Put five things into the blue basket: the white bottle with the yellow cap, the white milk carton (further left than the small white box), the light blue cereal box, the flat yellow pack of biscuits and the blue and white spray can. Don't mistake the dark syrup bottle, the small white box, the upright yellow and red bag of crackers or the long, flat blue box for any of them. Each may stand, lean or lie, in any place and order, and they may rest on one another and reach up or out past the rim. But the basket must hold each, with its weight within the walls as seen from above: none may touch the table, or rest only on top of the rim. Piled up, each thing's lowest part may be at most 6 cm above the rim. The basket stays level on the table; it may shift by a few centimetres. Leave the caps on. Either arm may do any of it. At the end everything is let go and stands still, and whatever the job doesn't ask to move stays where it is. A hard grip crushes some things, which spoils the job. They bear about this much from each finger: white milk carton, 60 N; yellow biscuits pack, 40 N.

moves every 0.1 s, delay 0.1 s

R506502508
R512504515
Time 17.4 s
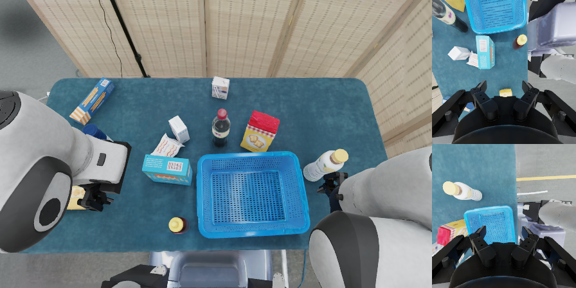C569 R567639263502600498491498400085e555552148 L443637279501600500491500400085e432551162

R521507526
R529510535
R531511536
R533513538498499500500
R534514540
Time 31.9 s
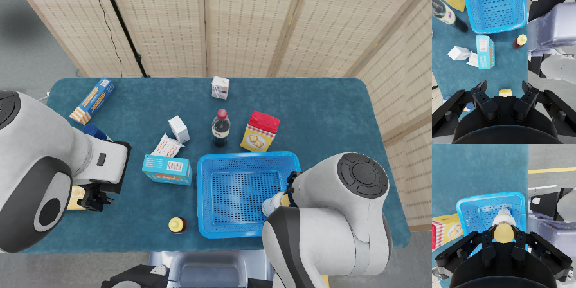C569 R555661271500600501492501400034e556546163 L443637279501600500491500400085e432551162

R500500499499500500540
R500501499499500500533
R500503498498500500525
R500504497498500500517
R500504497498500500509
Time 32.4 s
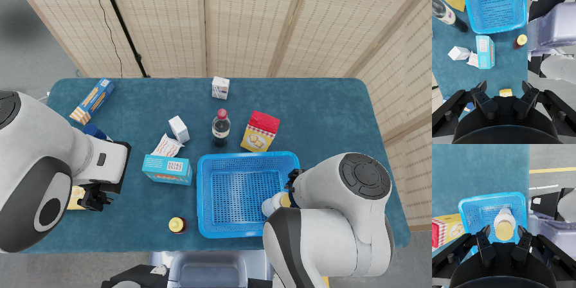C569 R555660271500600502492502400070e556546162 L443637279501600500491500400085e432551162

R500504498
R500504499
R500503500
R500503500
R500502500
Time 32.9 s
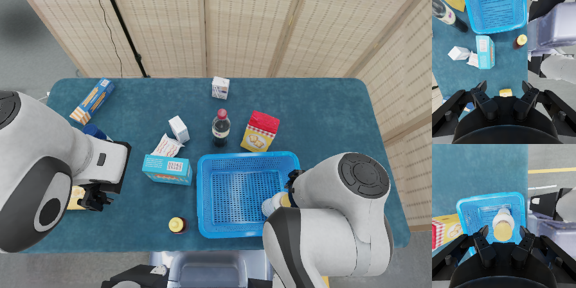C569 R555661271500600500492500400075e556546163 L443637279501600500491500400085e432551162

hold
hold
R500488501 L491507500501499500500
R500477502 L482514500502499500500
R503466502500500500510 L471524500504498500500
R507458501501500500510 L462531499505498500500
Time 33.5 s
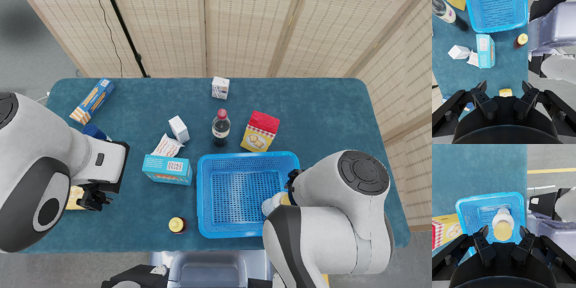C569 R555660271500600499492499400075e556546163 L442637280501600500492500400085e432551162

R510455500501500500507 L458535498505499500500
R523460499 L458535497505499500500
R535467499 L459534497506499500500
R545473499 L460534497506499501500
R538481499 L470526497505500501500
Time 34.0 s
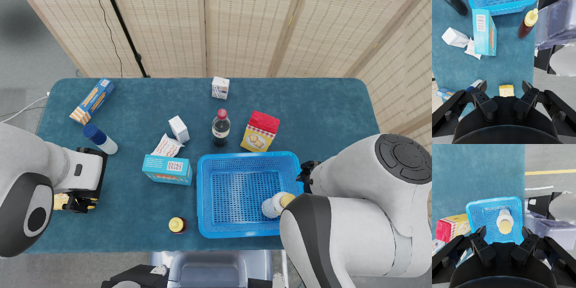C569 R560646272499600500491499400084e556548158 L426649280501600506496506400085e433551162

R540486499 L470527498504500501500
R542488499 L468528499504500501500
R547489500 L463532500505500501500
R539491500 L470528499503500500500
R541493501 L469529499502500500500
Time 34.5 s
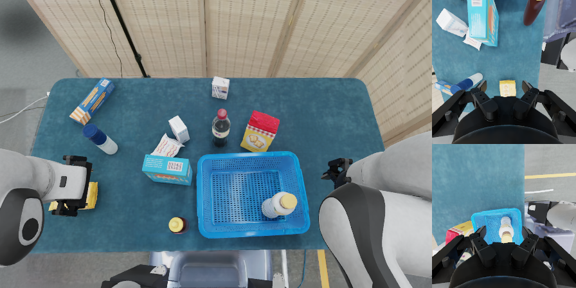C569 R573642272498600500491500400084e556548157 L416657279501599512498512401085e434551163

R543495502 L467530500503500501500
R549496503 L462534500503500501500
R540497503 L469529499
R542497503 L468531498501500501500
R544497504 L467532500502500501500
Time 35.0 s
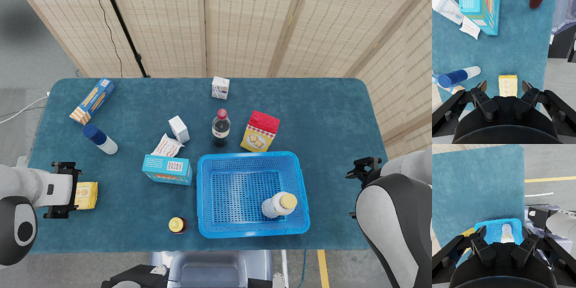C569 R589641273498600501491501400084e557547161 L404667279501599517501517401085e432548171

R549497504 L463535500
R540497504 L470530498501501501500
R536498504 L469532498501500501500
R530498504 L471531500502500501500
R527498503 L472530501503499501500
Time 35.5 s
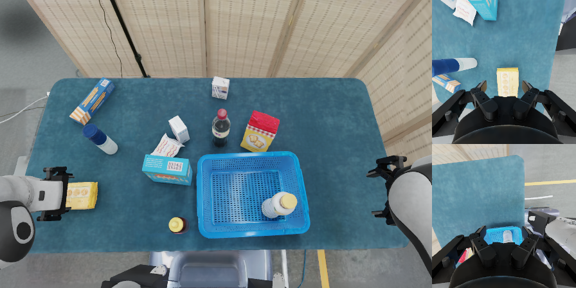C569 R601640274498600501491501400084e559545165 L393676278500598520502520402085e428545182

R525498503 L476529502
R521499502 L482524503
R516499502 L486521504501500501500
R512499501 L488518505502500501500
R509499501 L489516504
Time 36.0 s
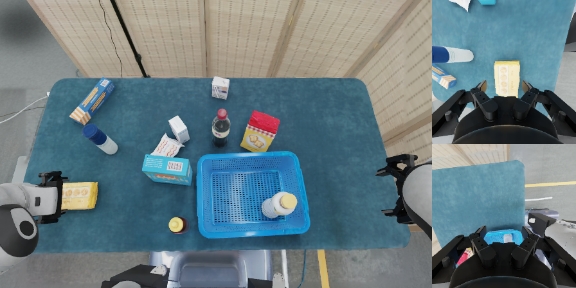C569 R607640274498600500491500400084e560545168 L386684278500597524504524403085e423545192

R508498500 L490515503502500501500
R508498500 L490513503
R508498500 L490513502501500502500
R506499500 L490512502501500502500
R503500501 L491511502
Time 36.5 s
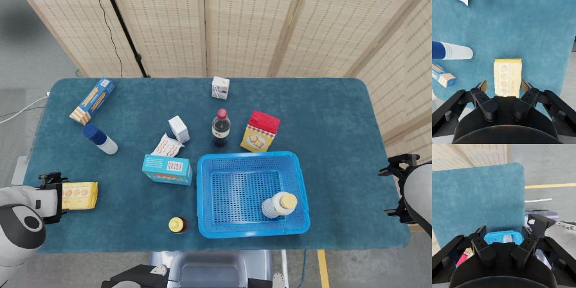C569 R608640274499600500492500400084e560545169 L384688278501596527505527404085e420545197

L493508502
L494505502
R498500501 L494503502
L494502501
L495502500
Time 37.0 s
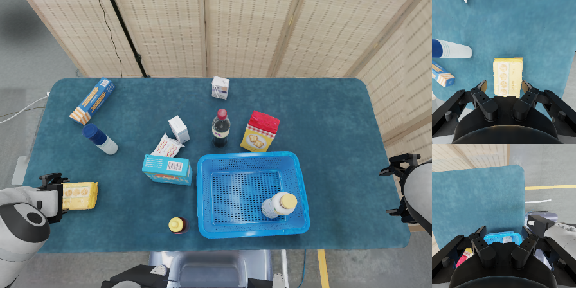C569 R609640274500600500492500400084e561545169 L383690279501596528505528404085e418545200

L495502500
L496502500
L498502500
hold
hold
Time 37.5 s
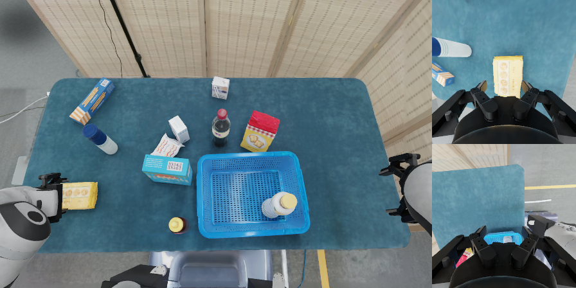C569 R609640274500600500492500400084e561545169 L382690279499596528504528404085e419545202

hold
hold
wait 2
L497504498501498500500
L494510496501496500500
L496516496
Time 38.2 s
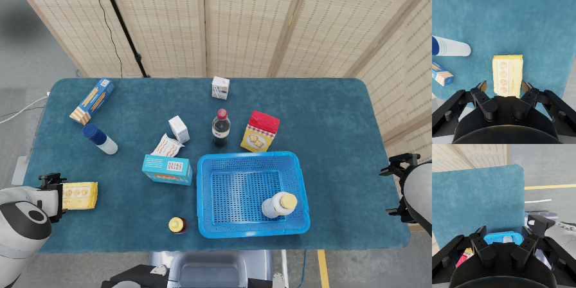C569 R609640275500600500492500400084e561545169 L381691279499596527505527404085e419545203

L499520497
L501522500
L502524502
L504524505e471513520
L506524507e469514519
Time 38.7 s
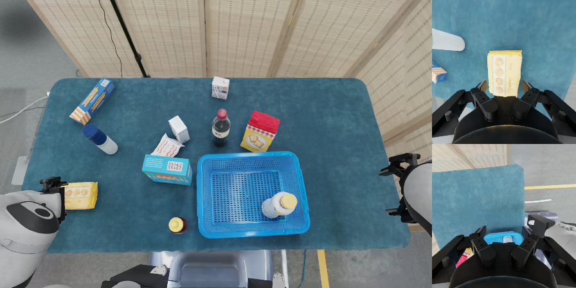C569 R609640275500600500492500400084e561545169 L378697277495596527508528404085e413548209

L509520509500502496500
L509517510500501496500
L508513510498501496500
L507512509495500496500
L508512508491500496500
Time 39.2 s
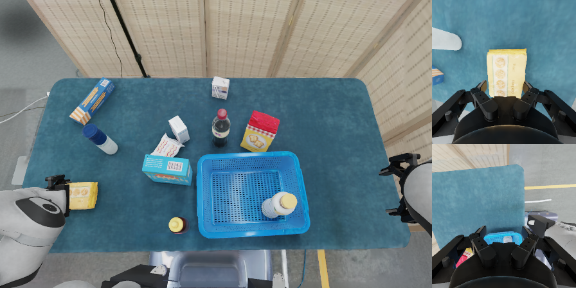C569 R609640275500600500492500400084e561545169 L378701280495596526506527404085e409550215

L510512507487499495500
L510512506485499495500
L509512503483499496500
L507514499484498496500
L503517494485497497500
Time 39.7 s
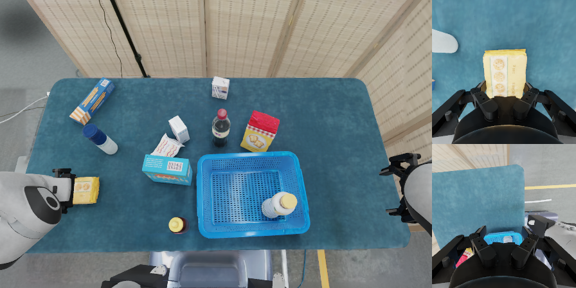C569 R609639275500600500492500400084e561545169 L379704284497599517505517402085e413551223

L502519491488497497500
L502522491490497497500
L504524491491498497500
L504524492491498497500
L503523491492498497500
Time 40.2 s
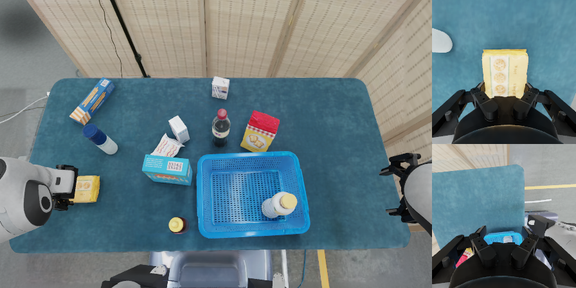C569 R609639275500600500492500400084e561545169 L379706286498600506505506400085e410552224

L502521491494497497500e474512505
L501519490495497497500e477510503
L502516490495498497500
L503515490495498497500
L505513490495498497500
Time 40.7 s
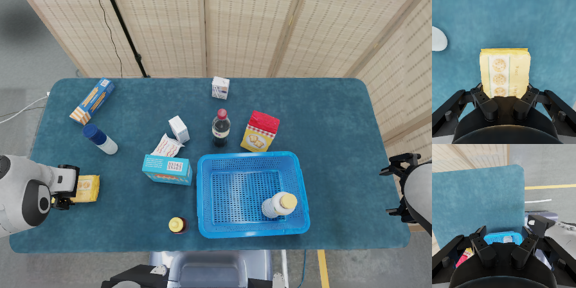C569 R609639275500600500492500400084e561545169 L378708286498600504506504400085e407554225

L506513490495498497500
L505511491496499498500
L503509494
L502505497
hold
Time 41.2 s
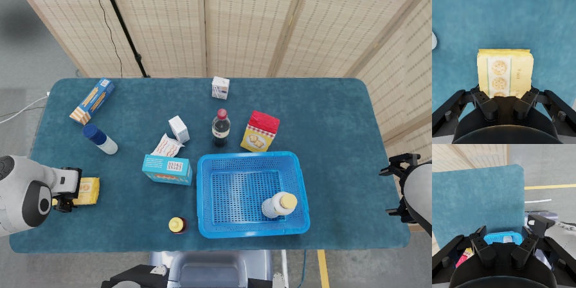C569 R609640274500600500492500400084e561545169 L380711284500600500507500400085e404555226

hold
L499497501
L499497501
L499497500
L500497500
L500497500
L500497500
L500497500
L500498500
L500498500
L500498499
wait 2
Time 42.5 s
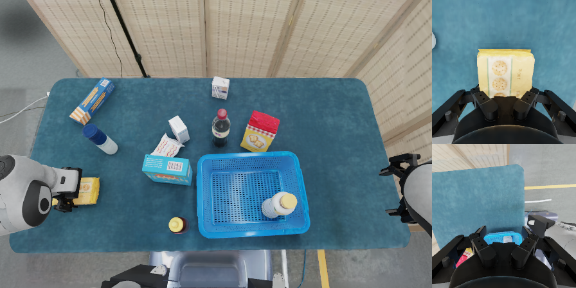C569 R609640274500600500492500400084e561545169 L380711284500600500508500400085e404556226

hold
L501500498
L502500498
L501500498
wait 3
L501501500500500500460
L501501500500500500460
L500501500500500500460
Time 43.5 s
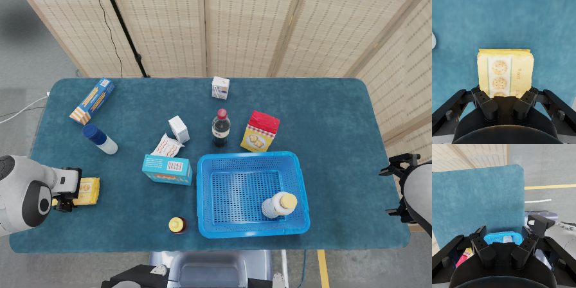C569 R609640274500600500492500400084e561545169 L380711283500600500507500400082e404555226

L500502500500500499460
L500502500500500499460
L500502500500500499460
L500502500500500499460
L500502500
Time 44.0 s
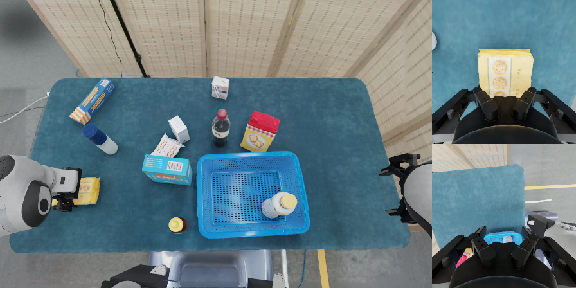C569 R609640274500600500492500400084e561545169 L380711283500600500507500400078e405555225

L500502500
L500502500
L500502500
L500494500
L500486500
L500471500
L499457500
L496445500501501503490e547474466
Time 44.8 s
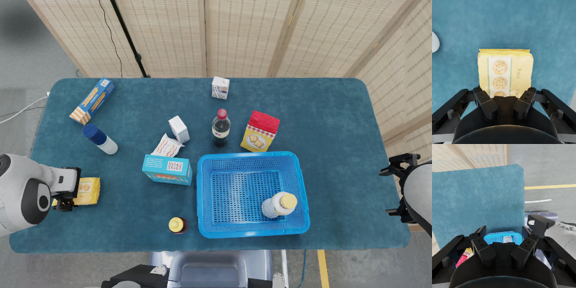C569 R609640274500600500492500400084e561545169 L381709284503600499508499400077e406554223

L494439498501501504490e559473466
L493453494500501505490
L492469492500501506490
L495483492500500505490
L497491494500500503490
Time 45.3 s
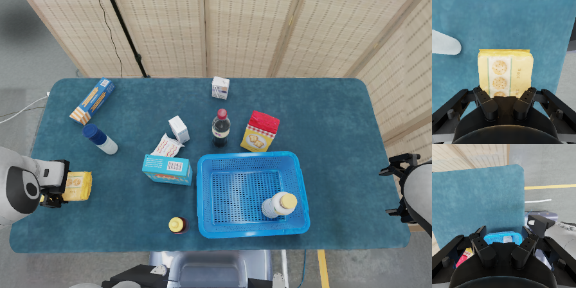C569 R609640274500600500492500400084e561545169 L381694285503600500508500400078e418548216

L497494496
L495493498
L495493499
L496494500
L499496500
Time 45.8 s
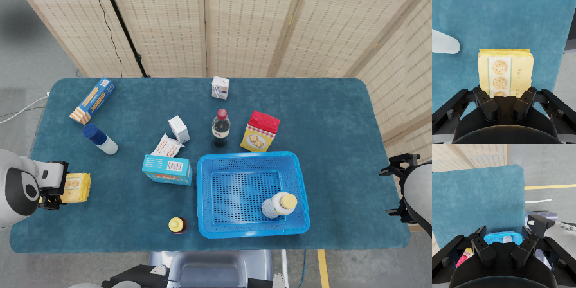C569 R609640274500600500492500400084e561545169 L380693284501600500508500400078e420547215

L500498500
hold
hold
hold
hold
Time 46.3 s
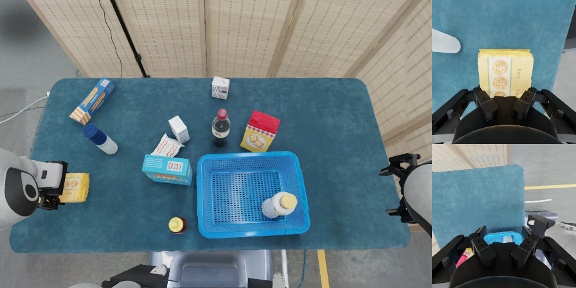C569 R609640274500600500492500400084e561545169 L380692283500600500507500400078e422547214

L501488501
L502474501
L511454501
L518438502
L535435503500502503490
L549437503500503504490
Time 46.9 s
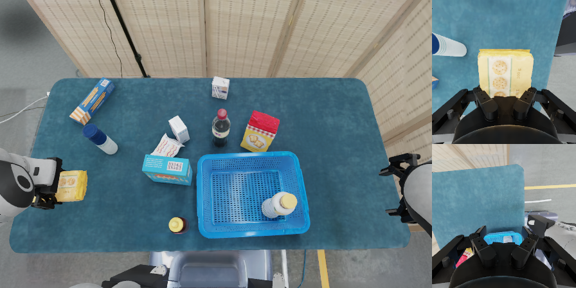C569 R609640274500600500492500400084e561545169 L383682283504600500509499400078e434545211

L554452501501503504490e584509460
L553467497501502504490e571513463
L548478494500501504490
L531487492500500503490
L531491495
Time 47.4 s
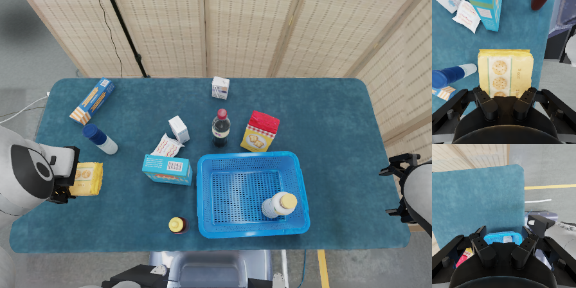C569 R609640274500600500492500400084e561545169 L402668285502600500506500400078e459547200

L534493497
L543494499
L535495500
L536494500
L538494499e522513477
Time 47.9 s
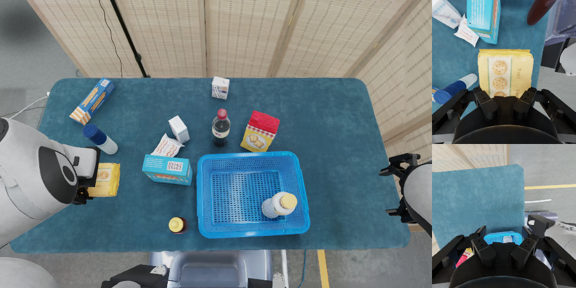C569 R609640274500600500492500400084e561545169 L416666285502600500505499400078e468551191

L543494499e523514475
L534495499
L535494499
L537494499
L544494500
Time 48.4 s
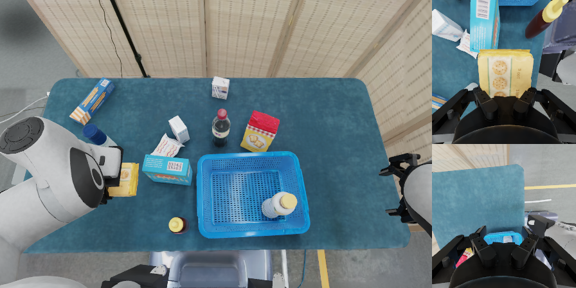C569 R609640274500600500492500400084e561545169 L429665285501600499505499400078e474554186

L535494500
L537493501501499501490
L539492502
L546492503e510511482
L538492504e509510486
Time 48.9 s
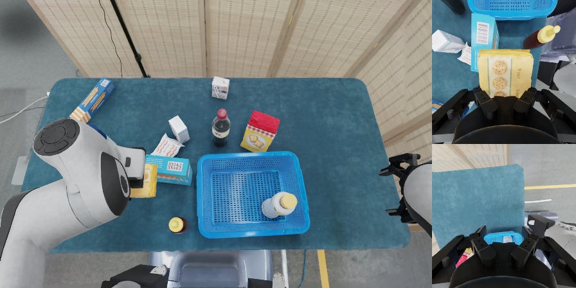C569 R609640274500600500492500400084e561545169 L444664284501600499504499400078e477557178

L539492504
L541491504
L547490504
L539491503
L541491503
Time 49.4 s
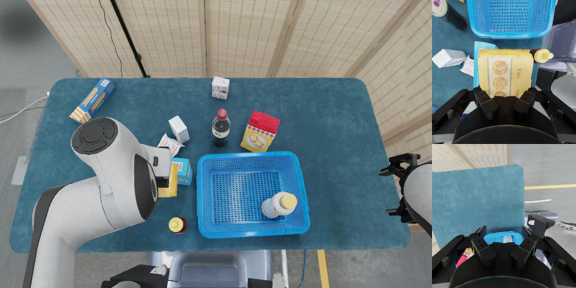C569 R609640274500600500492500400084e561545169 L459663285501600499504499400078e480560174

L542491503
L548491504
L539491504
L541491504
L544491504
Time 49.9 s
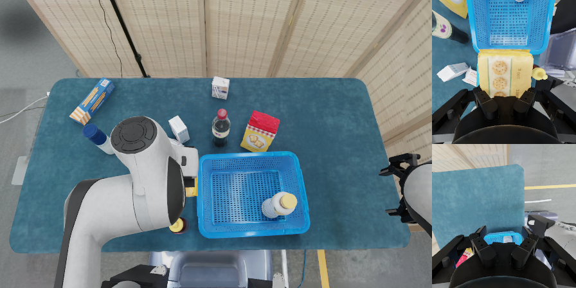C569 R609640274500600500492500400084e561545169 L473662285500600500504500400078e480562172

L549491503
L541491503
L543492503
L545493503500499499490
L550494504
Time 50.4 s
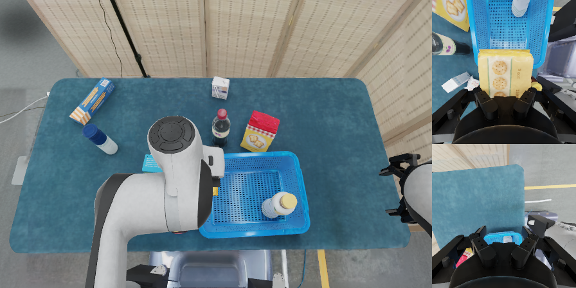C569 R609640274500600500492500400084e561545169 L486661285499600500504500400078e481563171

L541494504e503500506
L542498505e504499510
L542502507
L547506508
L538503508
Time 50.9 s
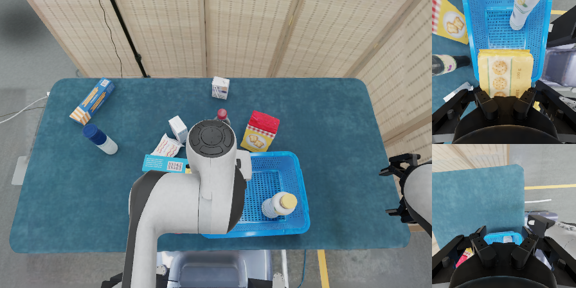C569 R609640274500600500492500400084e561545169 L501663284499600500503500400078e484565172

L538508508
L537514509501498498490
L531511510501498497490
L530518510502498497490
L529522511502498497490
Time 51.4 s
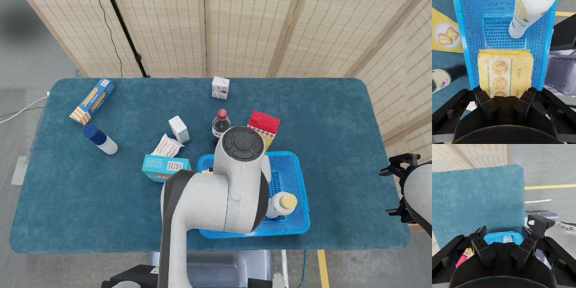C569 R609640274500600500492500400084e561545169 L512671284497600498503499400078e489567175

L526529510502498497490
L524534510502498497490e507499527
L519535510502498497490e507500527
L517536510502498496490
L516535509502498495490
